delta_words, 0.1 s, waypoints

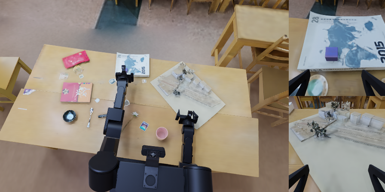R 315 1173 398, 11 36 93, 99 0 -12, 99. L -126 1156 698, 4 57 82, 100 -2 -4, 84. Camera 1250, 1 91 40, 100 -2 0

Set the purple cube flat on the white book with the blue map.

R close 1 L left 8 up 12 near 3 tipaway 1 ccw 1 tipleft 1 open 1
